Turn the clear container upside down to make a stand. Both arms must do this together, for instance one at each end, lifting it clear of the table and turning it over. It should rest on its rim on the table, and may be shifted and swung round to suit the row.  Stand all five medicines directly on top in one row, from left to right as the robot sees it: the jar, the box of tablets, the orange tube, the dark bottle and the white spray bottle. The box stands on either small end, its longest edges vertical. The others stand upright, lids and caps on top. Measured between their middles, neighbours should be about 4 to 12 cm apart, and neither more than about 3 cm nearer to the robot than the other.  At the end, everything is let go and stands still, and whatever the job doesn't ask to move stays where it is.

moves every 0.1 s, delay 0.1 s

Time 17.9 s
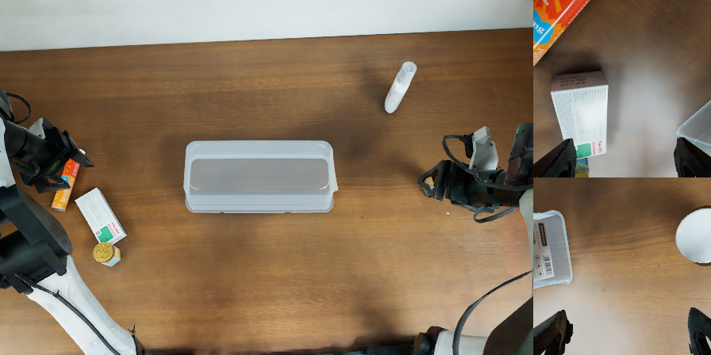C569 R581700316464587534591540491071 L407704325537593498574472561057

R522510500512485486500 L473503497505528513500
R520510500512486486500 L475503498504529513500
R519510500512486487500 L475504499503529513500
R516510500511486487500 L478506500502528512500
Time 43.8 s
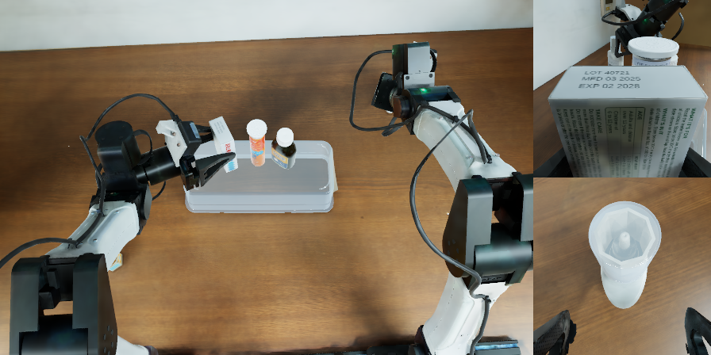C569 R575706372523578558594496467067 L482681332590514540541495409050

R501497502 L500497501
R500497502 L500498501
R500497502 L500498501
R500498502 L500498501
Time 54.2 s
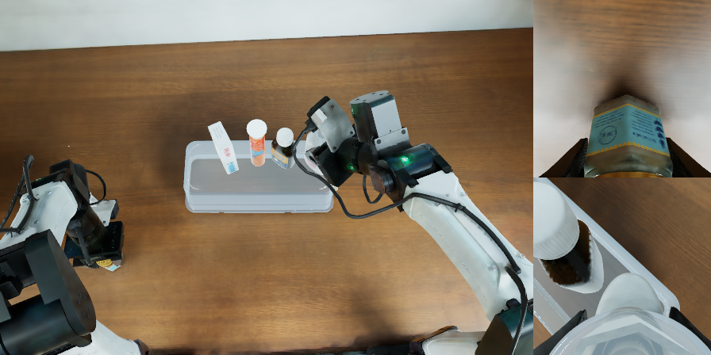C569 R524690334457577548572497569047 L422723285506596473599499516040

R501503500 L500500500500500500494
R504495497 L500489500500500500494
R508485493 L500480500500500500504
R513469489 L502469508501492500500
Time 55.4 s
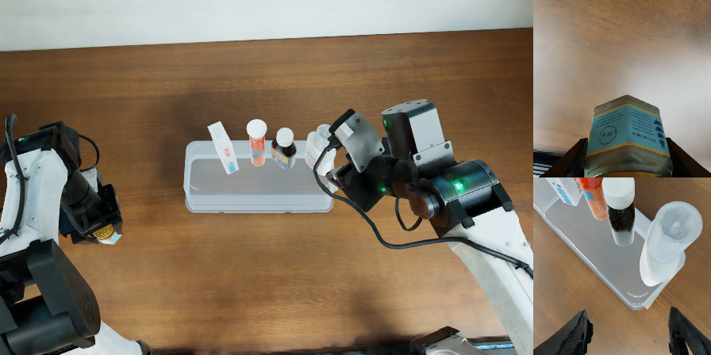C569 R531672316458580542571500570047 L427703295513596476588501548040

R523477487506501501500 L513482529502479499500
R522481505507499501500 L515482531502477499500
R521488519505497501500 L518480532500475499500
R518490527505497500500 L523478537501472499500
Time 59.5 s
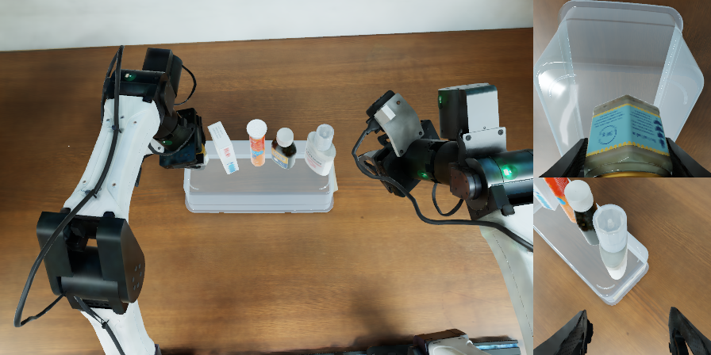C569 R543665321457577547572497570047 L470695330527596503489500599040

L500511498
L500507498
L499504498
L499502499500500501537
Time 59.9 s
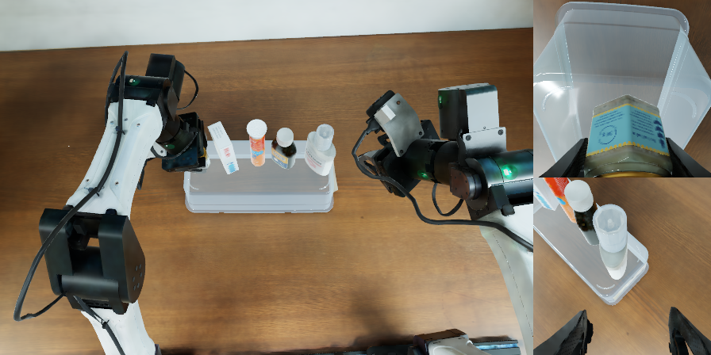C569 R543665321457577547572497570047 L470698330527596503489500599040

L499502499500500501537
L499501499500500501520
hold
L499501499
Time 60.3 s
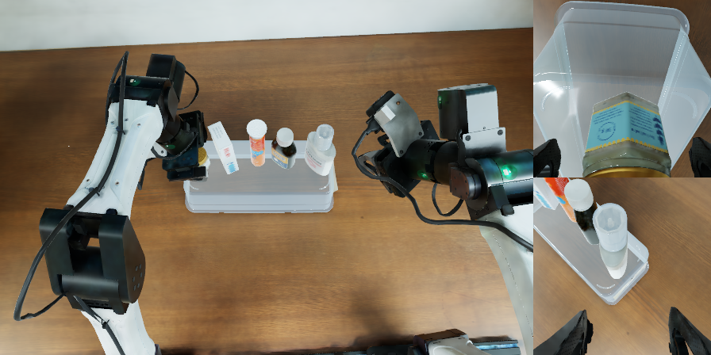C569 R543665321457577547572497570047 L470698330527596503489500599076

hold
L496491499
L494480500
L491465501
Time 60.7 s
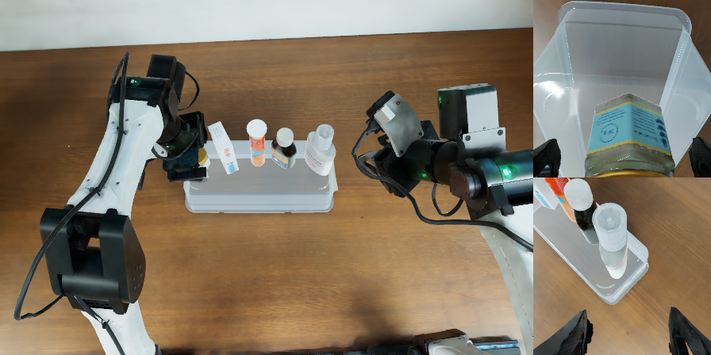C569 R543665321457577547572497570047 L470698328527596501490502599076

L489452507504500500500
L485457505505500500500
L481468500505500500500
L484480499504501500500
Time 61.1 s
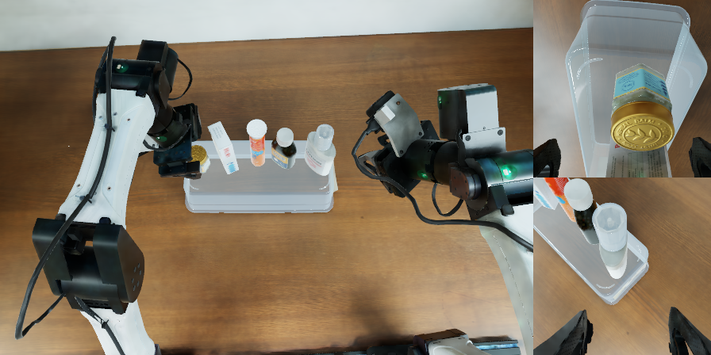C569 R543665321457577547572497570047 L468688327526596499489504599076

L490482501505501500500
L494482503506501500500
L495482503506501500500
L495482503506501500500
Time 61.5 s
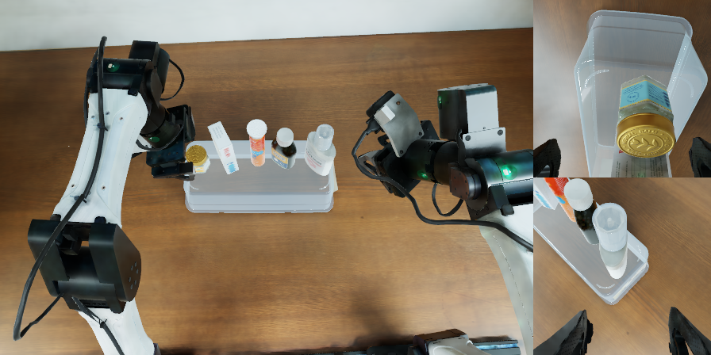C569 R543665321457577547572497570047 L466687326526596498489505599076

L495482503506501500500
L495484504506500500500
L497489503504500500500
L499495501
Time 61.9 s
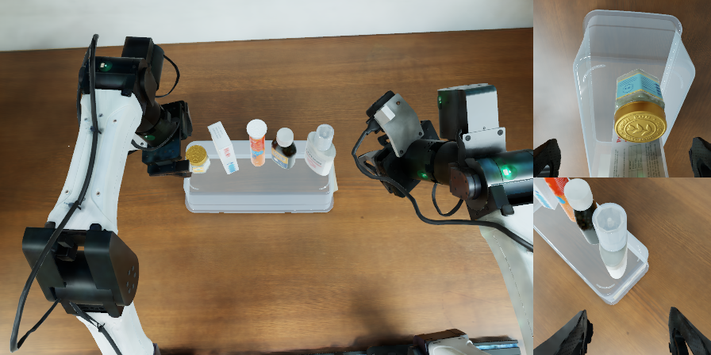C569 R543665321457577547572497570047 L465684327526596502490500599076

hold
hold
hold
hold
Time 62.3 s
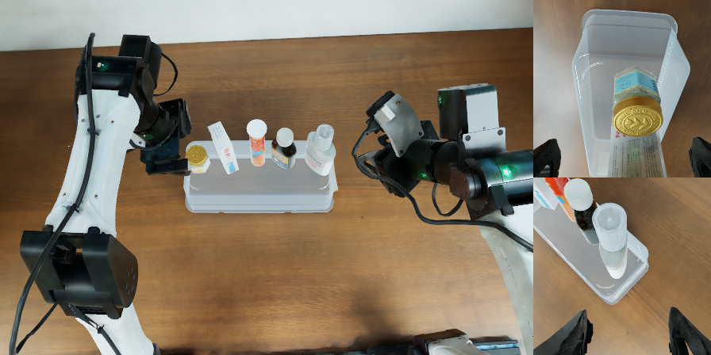C569 R543665321457577547572497570047 L465683327527596503490500599076

hold
hold
hold
hold
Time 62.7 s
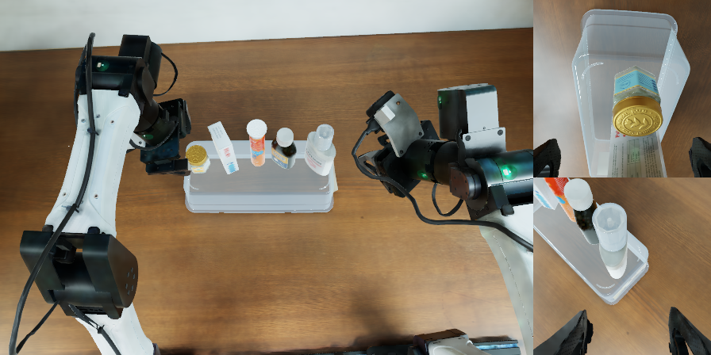C569 R543665321457577547572497570047 L465683327527596503490499599076

hold
hold
hold
hold
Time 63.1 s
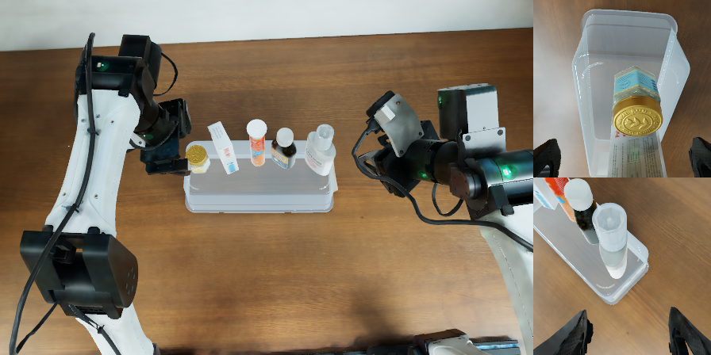C569 R543665321457577547572497570047 L465683327527596503490499599076

hold
hold
hold
hold
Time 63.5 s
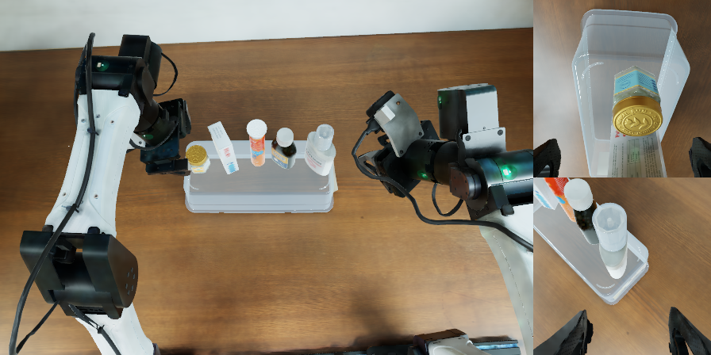C569 R543665321457577547572497570047 L465683327527596503490499599076

done
